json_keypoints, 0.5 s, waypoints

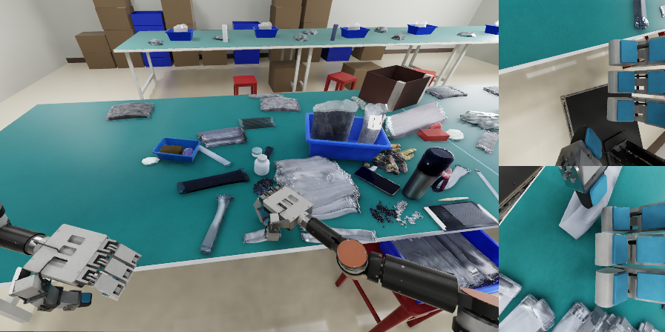R 542 -60 10, -6 3 -100, -99 -9 6, 0, tips -98 -74 129, -83 -87 117, -50 -87 90, -26 -103 86. L 310 350 81, 4 -3 -100, 31 -95 4, 18, tips -99 69 133, -89 99 125, -63 115 123, -36 126 115. Base. Head 0 41. Camera 126 1 652, 75 0 -66, 0 -100 1
{"right": {"points": [549.3, -63.8, 129.5, 552.3, -59.6, 9.2, 532.4, -61.4, 10.3], "thumb": [-98.1, -73.9, 129.5], "index": [-83.5, -87.3, 117.3], "middle": [-49.9, -86.9, 90.1], "ring": [-25.9, -102.7, 86.5]}, "left": {"points": [306.0, 353.8, 201.2, 316.4, 331.8, 82.1, 304.5, 368.2, 80.5], "thumb": [-99.2, 69.5, 133.1], "index": [-89.0, 98.9, 124.7], "middle": [-63.3, 114.6, 123.4], "ring": [-35.5, 126.0, 114.8]}, "base": [0.0, 0.0, 0.000], "head": [0.000, 0.717]}

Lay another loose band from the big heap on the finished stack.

{"right": {"points": [549.6, -63.9, 151.9, 552.4, -59.2, 31.6, 532.5, -60.9, 32.8], "ring": [-25.9, -102.8, 86.5]}, "left": {"points": [306.1, 353.9, 201.2, 316.5, 331.6, 82.2, 304.4, 368.5, 80.5], "thumb": [-99.1, 70.1, 132.6], "index": [-88.9, 98.7, 124.5], "middle": [-63.2, 114.5, 123.2], "ring": [-35.4, 125.8, 114.6]}, "base": [0.1, -0.1, 0.000]}
